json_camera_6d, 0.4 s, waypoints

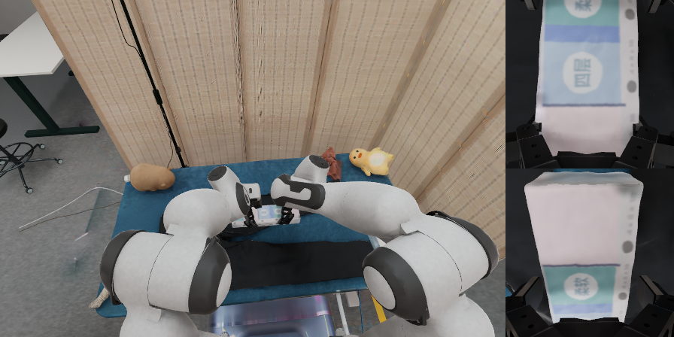R 105 180 1040, -32 62 72, 7 77 -63, 85. L 7 202 1059, 37 57 73, 7 77 -64, 63. Camera 1098, -3 -63 -78
{"right": {"position": [0.105, 0.180, 1.040], "rotation": [0.946, 0.150, 0.287, 0.070, 0.771, -0.633], "gripper": 0.085}, "left": {"position": [0.007, 0.202, 1.059], "rotation": [0.927, -0.288, -0.241, 0.074, 0.767, -0.637], "gripper": 0.063}}

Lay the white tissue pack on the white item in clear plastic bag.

{"right": {"position": [0.098, 0.196, 1.060], "rotation": [0.947, 0.146, 0.285, 0.072, 0.769, -0.635], "gripper": 0.085}, "left": {"position": [0.007, 0.202, 1.059], "rotation": [0.927, -0.286, -0.243, 0.071, 0.768, -0.636], "gripper": 0.024}}
